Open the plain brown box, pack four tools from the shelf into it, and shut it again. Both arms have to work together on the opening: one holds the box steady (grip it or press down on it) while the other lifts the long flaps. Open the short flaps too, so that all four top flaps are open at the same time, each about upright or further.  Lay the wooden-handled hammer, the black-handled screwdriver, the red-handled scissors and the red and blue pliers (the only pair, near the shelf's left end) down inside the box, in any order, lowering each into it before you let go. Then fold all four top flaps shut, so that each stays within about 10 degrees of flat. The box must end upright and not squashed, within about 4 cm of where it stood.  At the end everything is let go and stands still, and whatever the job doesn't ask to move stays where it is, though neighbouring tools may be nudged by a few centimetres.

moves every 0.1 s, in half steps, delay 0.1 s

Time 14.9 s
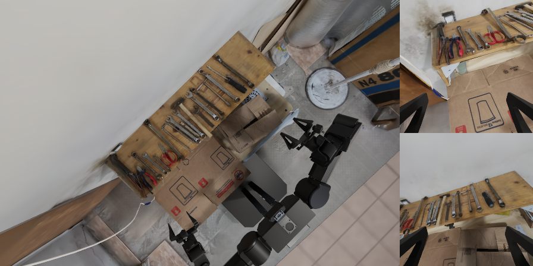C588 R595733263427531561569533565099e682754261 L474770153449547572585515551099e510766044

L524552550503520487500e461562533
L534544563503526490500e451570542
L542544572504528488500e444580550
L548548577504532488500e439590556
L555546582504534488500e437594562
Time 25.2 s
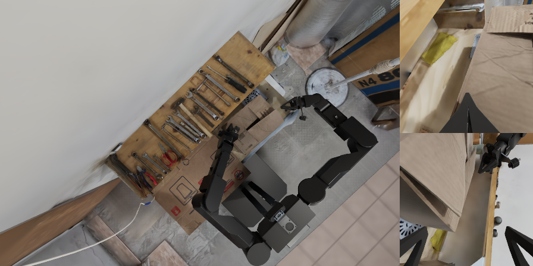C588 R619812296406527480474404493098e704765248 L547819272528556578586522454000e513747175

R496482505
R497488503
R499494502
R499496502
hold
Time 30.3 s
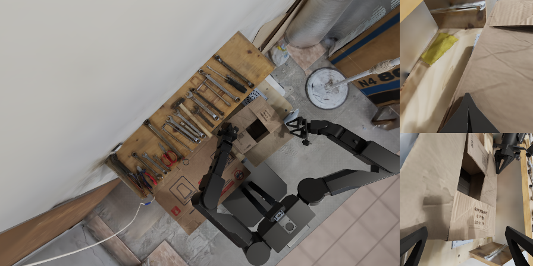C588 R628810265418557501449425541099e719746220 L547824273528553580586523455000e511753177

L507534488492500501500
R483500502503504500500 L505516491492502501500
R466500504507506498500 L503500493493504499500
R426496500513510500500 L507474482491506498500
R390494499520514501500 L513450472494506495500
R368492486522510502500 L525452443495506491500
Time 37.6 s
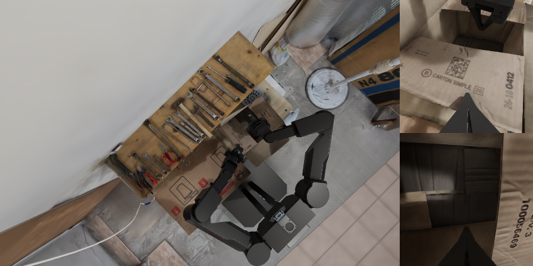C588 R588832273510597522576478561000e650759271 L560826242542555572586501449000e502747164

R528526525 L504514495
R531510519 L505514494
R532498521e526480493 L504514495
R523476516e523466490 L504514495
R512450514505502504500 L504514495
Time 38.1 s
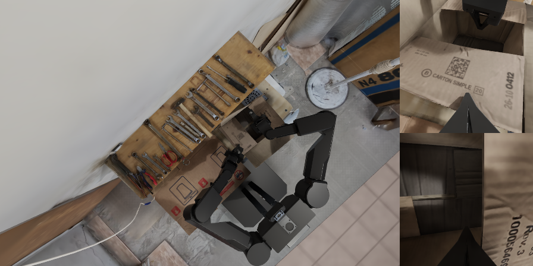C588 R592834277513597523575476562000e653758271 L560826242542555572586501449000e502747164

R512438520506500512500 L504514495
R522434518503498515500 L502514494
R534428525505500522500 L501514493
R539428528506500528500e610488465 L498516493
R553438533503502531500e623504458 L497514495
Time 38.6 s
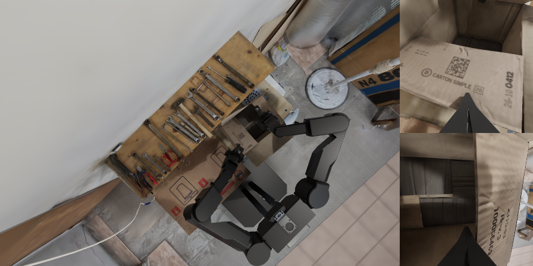C588 R595818282500597526576483563000e665752266 L560826242543555572586501449000e502747164

R562446532501502531500 L498514493
R571464534500502528500 L497514495
R570468538502502527500 L497514495
R572486545502498522500 L497514495
R573498553506492518500 L497514495
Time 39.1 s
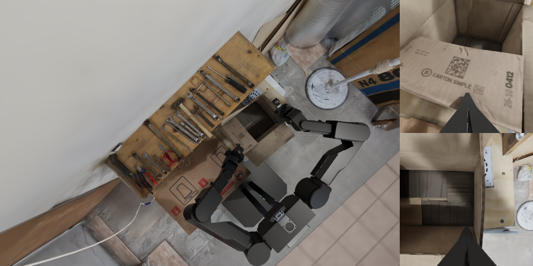C588 R609809290477594526575500566000e692757255 L560826242542555572586501449000e502747164

R574520554508482512500 L498514493
R570534554512472507500 L498514493
R566554548513466503500 L497512495
R567576541511464499500 L497510495
R559584535508468496500 L498486496
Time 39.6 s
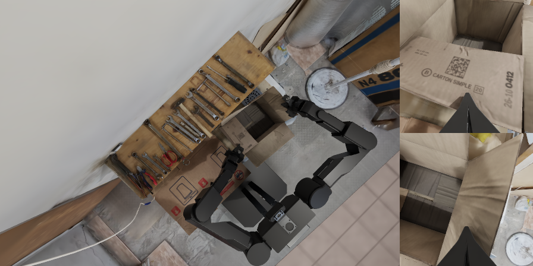C588 R620813300459587527549497587000e706765246 L560826242542555572586501449000e502746164

R552582531507472495500 L501462498
R539550521504482495500 L490430490
R532522515502492494500 L480402487
R506480502503494500500 L441400471508498499500
R491454492499496504500 L421416457508498499500
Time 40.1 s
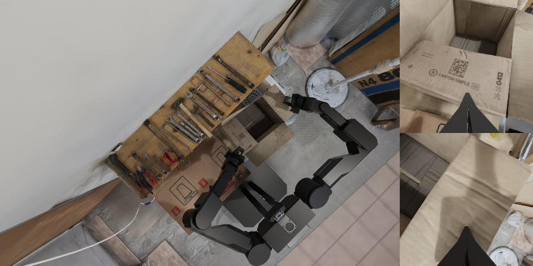C588 R627824304455587522529491595000e707766245 L558816238543559569585499448000e501739157

R454450471499488517500 L410436443
R428460455503480525500 L405438442
R411488429500470526500 L404440444
R394500415499466527500 L405440446504496501500e491466396
R395514408496464525500 L422450460504494501500e500472420
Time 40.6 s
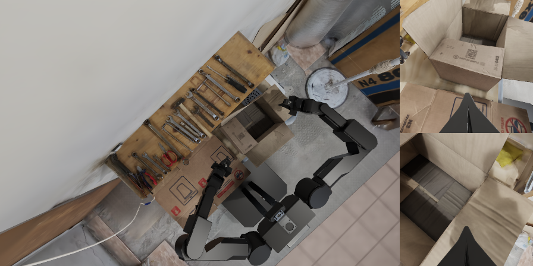C588 R614815298437576516519495598000e705765246 L538801223545557569584498446000e494731131

R400524404494464523500 L430458475505494504500
R406522409495466522500 L463474488
R408522411495466522500 L477486500504496501500
R426522420495472516500 L492488504
R446524433497478510500e462510528 L493490502
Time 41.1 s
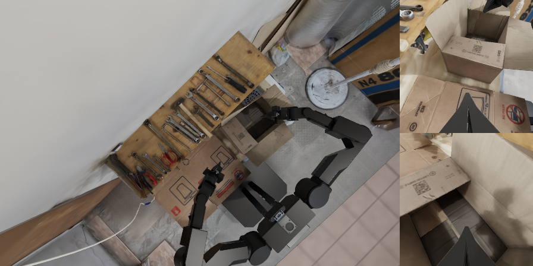C588 R588815281418556496494498600000e695762255 L529796218544557570585499447000e493729120

R473518457498486506500e483514515 L492490504
R488508473497492503500 L493490502
R493492487 L493490502
R496494486 L496494502
R497498488 L497498500
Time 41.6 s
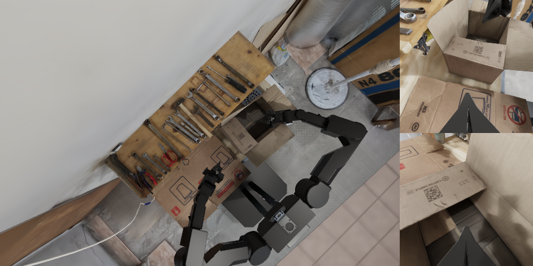C588 R583818275416553489487500599000e690763258 L528795218543556571585500448000e493728120

R496496486
R497498488
R497500488
R500504490
R499502494
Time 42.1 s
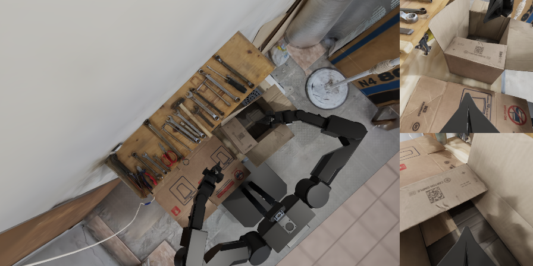C588 R583818274416553489486499599000e690763258 L528795218543556571585500448000e493728120

hold
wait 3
L490496497499498502500e501496493
L467490487501492506500e503492474
L434476473503484512500e507486444
L405464452503476518500e510484413
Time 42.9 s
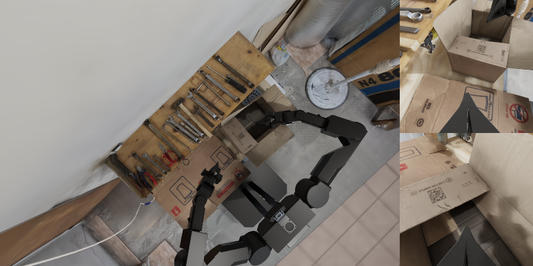C588 R583818274416553488486499599000e690763258 L523793217539557572587503451000e494727115

L383454435505470519500e515486389
L374448414507464521500e520494370
L369446395508458519500e527508355
L376448377510458513500e533528344
L386456367512458510500e536552344
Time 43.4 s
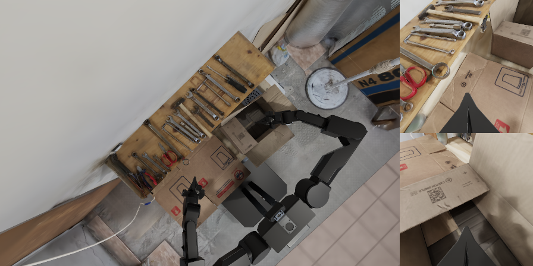C588 R583818274416553488486499599000e690763258 L491781196503557582596522481000e499727086

L398472365515458504500e536578350
L421488372517460498500e533604363
L441508388519466492500e527628383
L464524414522474489500e519648410
L481536444521480486500e509658441
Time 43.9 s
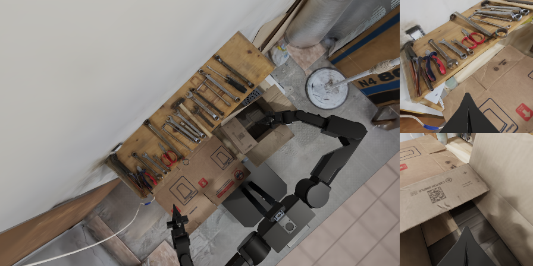C588 R583818274416553488486499599000e690763258 L467777164471546584595525519000e507750053

L501538480522488482500e498662473
L514540508521496483500e490656502
L526520544524504486500e475658534
L543522568524512483500e468646556
L545516572516514490500e469610567
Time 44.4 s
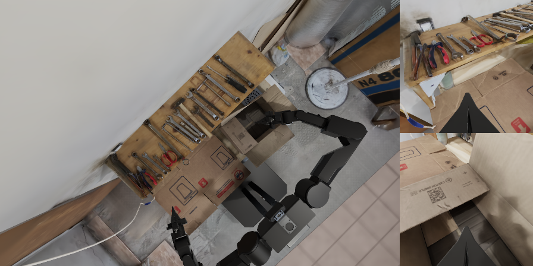C588 R583818274416553488486499599000e690763258 L466785163470535589595507530000e505788050

L548494574515516494500e468588575
L549486573511516496500e471568574
L545484562510514498500e475548567
L538484546508510499500e481530549
L523492526503506500500e490516528
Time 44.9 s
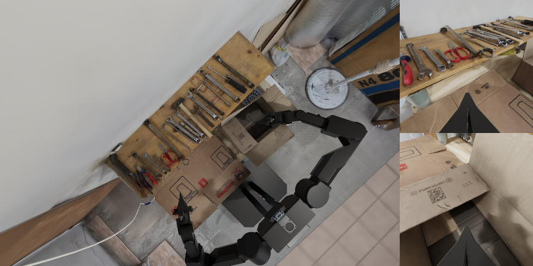C588 R583818274416553488486499599000e690763258 L476784180481527594598500520000e498808066

L512496510e496506512
L504498501
hold
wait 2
R494512498499498502500 L499500507496498499536
R485522496498496506500 L496500512491496498536
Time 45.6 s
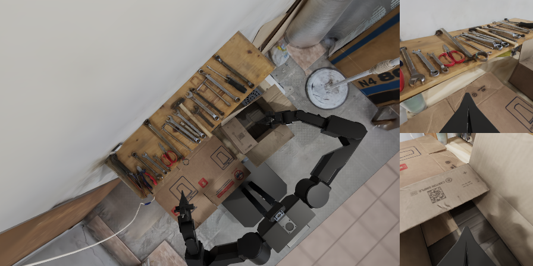C588 R582818273416552488485499599000e689764259 L478784182482527595598499518004e497809071

R472550493497492510500 L490494528485494493528
R464570497496490515500 L483496537476488488508
R462588500494492511500 L480492548474488487500
R462588500495494509500 L477494551473488489500
R459568490498496506500 L473496550472486487500
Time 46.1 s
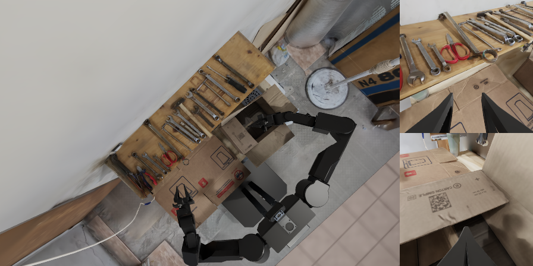C588 R572828268411538477474499597000e678767265 L475784189477547586596497527035e489805083

R458556485497498500500 L476496550471486485500
R468528482 L471496549471484485500e468426569
R477514487e485516506 L471498549470486486500e473414563
R491482495e510502498 L468500543467486487500
R495452496 L468500549471484485500
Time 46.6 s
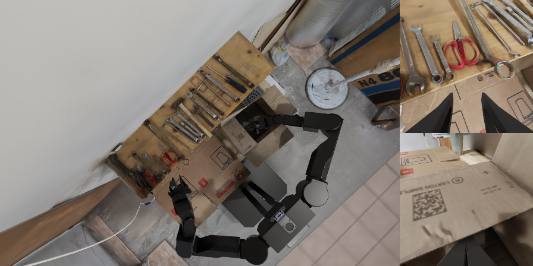C588 R564837264411537475473500596000e667771269 L470783201474570566591495541035e481789102

R492424494 L471504551470484486500e492412571
R487402494502502507500 L470500547470482486500e498380557
R477400487503502503500 L462494538466480488500
R471408479504500498500 L460496540467480487500
R461414469508498491500 L470506540472484487500
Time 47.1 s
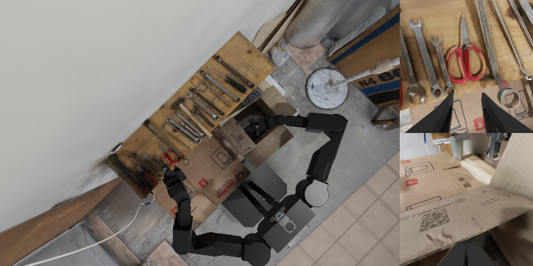C588 R560822261412540476474501597000e669767268 L465782213477588542585497552035e480767119

R452420464508498483500 L467502528476484491500
R438432443509494482500 L471500510487486494500
R434448439509494479500 L478498502494490498500
R436474433508494478500 L490502497e510466500
R433488436509496479500 L494502498e510462498
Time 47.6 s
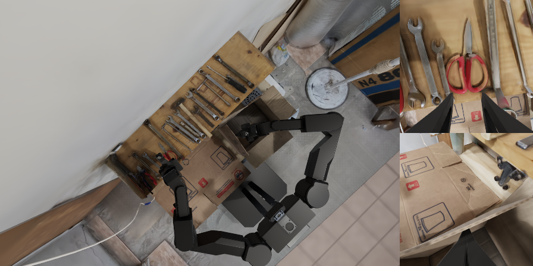C588 R548811252421559480476501597000e658759270 L462783219480594529581499559035e484753130

R436510436508496478500 L486492492496496505500
R440524441509494476500 L492498494
R452544454508496473500 L494506495
R460556473508500473500 L497504497e511468496
R480564497507504475500e434512496 L497502497e514460496
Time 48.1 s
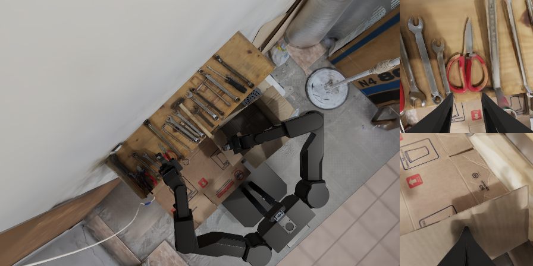C588 R533816237437575482471499596000e634754270 L462783219481594528581499559035e486748130

R491566508506504477500e451520497 L488492490498498506500
R500554513504504483500 L500490500
R498532519504506488500 Le513470500
R501494518504506495500 Le516462500
R501470518 L491496492496498505500
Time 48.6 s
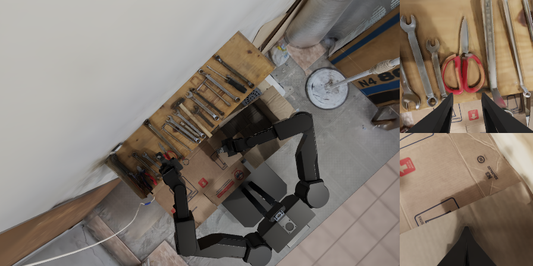C588 R532827234448584484471500596000e623755269 L461783219481594528580499559035e488743130

R497426520
R490388522 L503504503
R475356531505502507500 L502504501e513472503
R471352543503506505500 Le516468503
R455360559502516507536 L493494497
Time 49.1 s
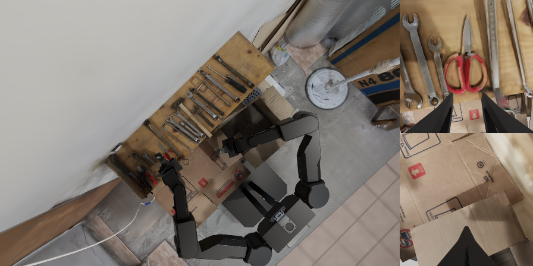C588 R531808235452586484470501595000e625746267 L461783218481594527580499560035e489739129

R449368564504522508536e497460485 L503498505
R430406577504538508527e470474483 L506502505
R416430589501554508507 L505504504
R408456598501562506500 L503502503e513476503
R403464604502568507500 Le515474504
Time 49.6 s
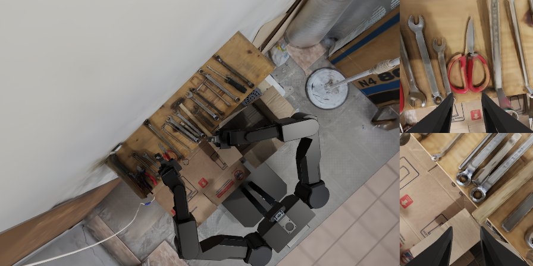C588 R517787251447585500500499600034e619739262 L461783218481594528580499560035e490737130

R405470609503570505500 L495492496
R409476614502572504500
R413478612502572504500
R417484613500570503500
R438492596500556503500e386532424 Le510482500
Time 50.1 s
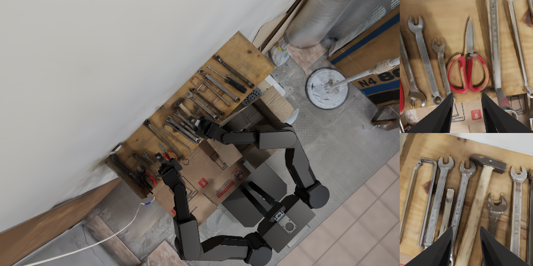C588 R493780271452582531553499585034e594737249 L461782218480594527580500560035e492734130

R460490588502548504500e405534426 Le512480502
R487490561498530506500 L495496496
R504486539499516504500 L502500504
R513488526499506502500 L503502505
R512490523 L502502504
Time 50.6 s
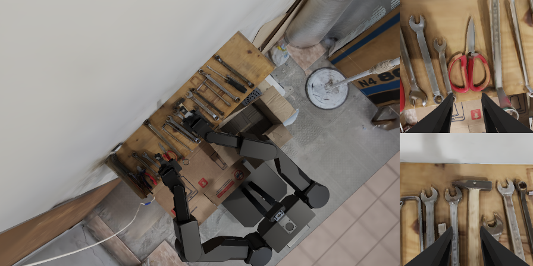C588 R484780281460582542571499571034e576742236 L460782218480594527580500560035e493732130

R511492519
R511492519
R509492518
R507494516
R505496509
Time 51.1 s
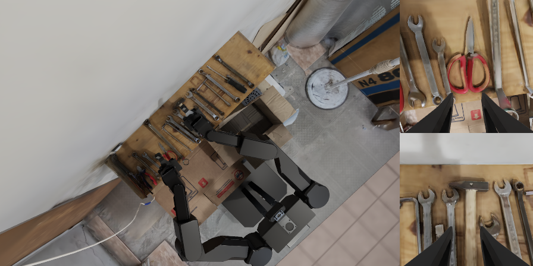C588 R485780283460582541572500570034e576742236 L460783218480594527580500560035e493732131

R503498503
hold
hold
R498498496
R498498496
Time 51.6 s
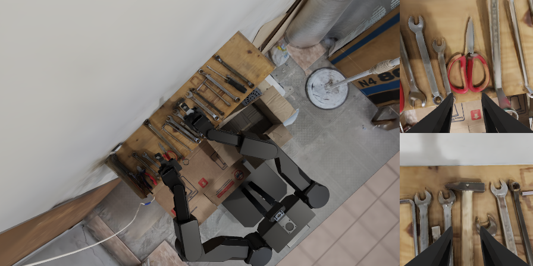C588 R486779284460582542572500569034e577742236 L460782218480594527580500560035e493732131

hold
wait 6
R495508503502500501500 L497510503
R494518508 L495520506
R489540517503500503500 L493542512
R487558526 L490560515
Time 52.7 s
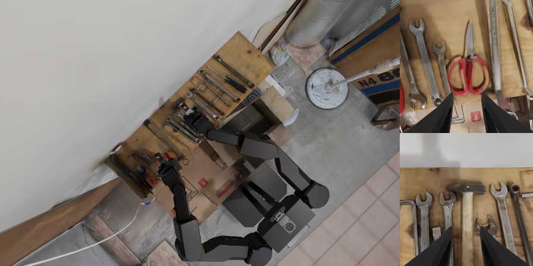C588 R485779285459580543572500570034e576743236 L460782219479593529580500560035e493733131

R490578522498504499500 L489576514
R487574516 L488572511
R488558511 L490556510
R494550513 L492548507
R497542513e492530501 L493540505
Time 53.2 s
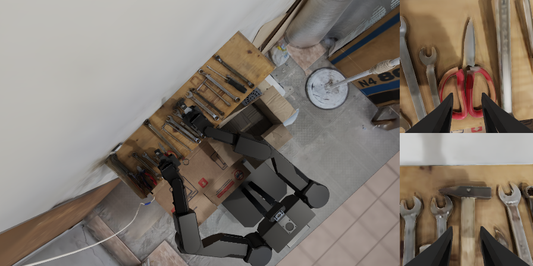C588 R481791288458580543572500570034e572750235 L458794223480594529580499560035e491738136

R498540512 L493536502
R494536498493502502500 L494530501
R495528496 L497524500
R497520495497500500465 L498520499497502500464
R498520496497500500465 L498518499497502500464
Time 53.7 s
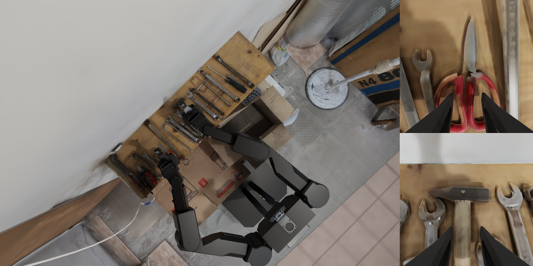C588 R481795291459579546572498569028e571754235 L457797224480594529580499560029e491740137

R498520496497500500479 L498520496497500500479
R498520496 L498520496497500500480
R498522493 L498520496497500500480
R498522496 L500520497497500497480
R499520494 L501518496
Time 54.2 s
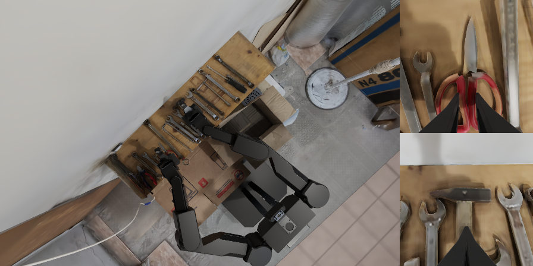C588 R481795291458578546573498568000e571754235 L456797224479593529581500559020e491740137

R501520496 L500518497
R499512494 L503516497
R498504490 L503516497
R504482488 L504502495
R511458486 L505488494
R514430473 L513460487
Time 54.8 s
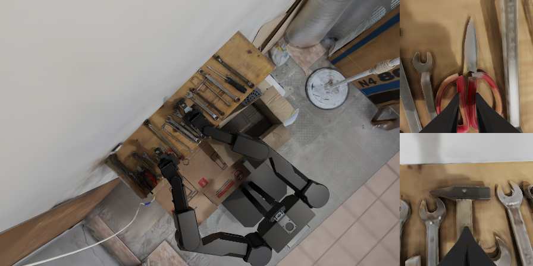C588 R482795290460580545573499568000e572753236 L456798224480594528581500559020e491740137

R520406472 L518430481
R514414476502494504500 L523414480
R508438478502494504500 L522406476506500505490
R503470484 L512438479506500502490
R500482490 L508464486
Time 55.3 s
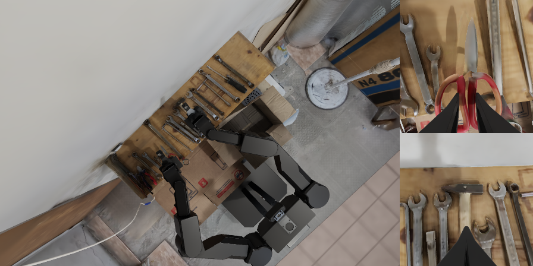C588 R486782285459580545573499569000e578745239 L461786220479594526581501559020e493734134

R501482498 L505480494
R503482500 L504482495
R503482500 L501480496
R502482501 L500480497
R500482500 L500480497
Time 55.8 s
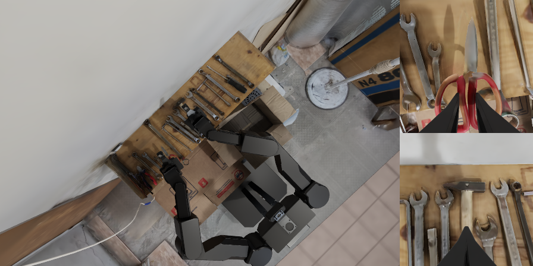C588 R486782284459580544572499569000e579745240 L462785219480594526581501559020e493733132

R500488500 L500480497
R500496500 L498482496
L500488497
L503496500
L503498503
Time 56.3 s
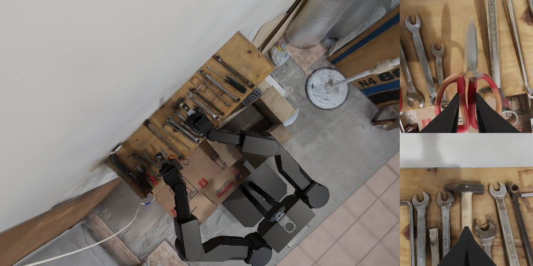C588 R486780284458579545572499569000e579744240 L461783218479594527581501559020e493732131

hold
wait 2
R496508505500500500536
R492514509502500501536
R486536517503502503527
R483554527503504503507
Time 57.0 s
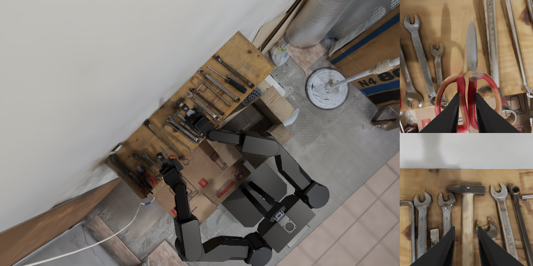C588 R485780285457578545571499570031e578744240 L462783219480594527581500559020e493732131

R483574525
R483572517
R489554517
R496546517
R499540514
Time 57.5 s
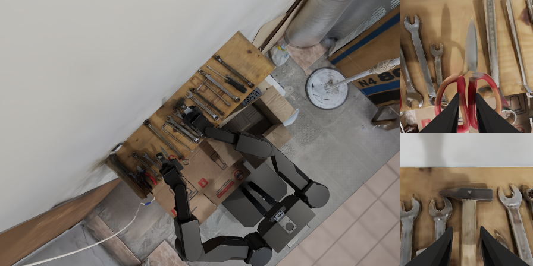C588 R481792289456577545571500570034e574752238 L462783219480594527581500559020e493732131

R497538510
R496530505
R499524504
R501518506
R501518506
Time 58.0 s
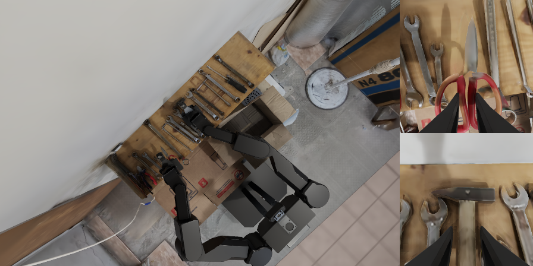C588 R481796290456577545572500570034e572754237 L462783219480594527581500559020e493732131

R500518503501504498465
R500518500501502498465
R498516499501502498479
R500516500501502498479
R498518499500500497479
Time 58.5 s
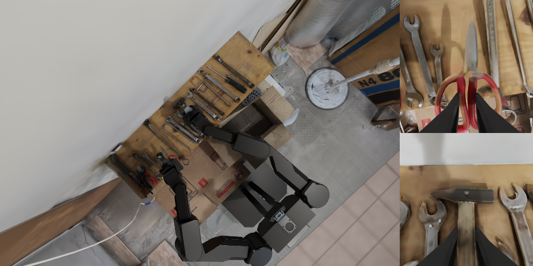C588 R481796291456577546572500569021e572755237 L462783219480594527581500559020e493732131

R500516497
R500516500
R501516498
R501508498
R501504498
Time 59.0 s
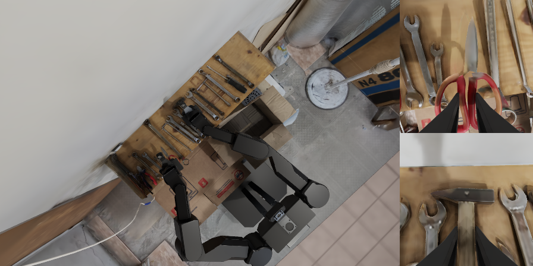C588 R480796291456577547573500569021e572755236 L462783219480594527581500559020e493732131

R503484497
R505466497
R512438489
R519416482
R516402474506496505490
R518402481506496505490
